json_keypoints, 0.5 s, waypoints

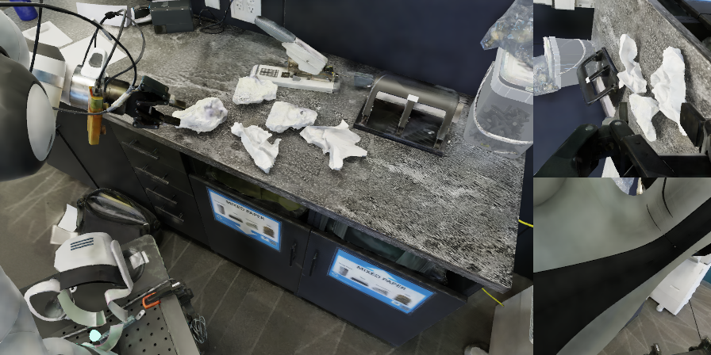R 368 399 208, 83 -38 -41, -37 16 -91, 51. Camera 281 -221 758, 27 53 -81, 89 -46 0
{"arm": {"points": [267.8, 444.2, 256.4, 380.8, 393.0, 240.0, 354.3, 404.6, 175.0]}}

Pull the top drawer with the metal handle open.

{"arm": {"points": [205.4, 525.3, 180.4, 327.4, 502.5, 171.5, 304.1, 496.9, 110.1]}}
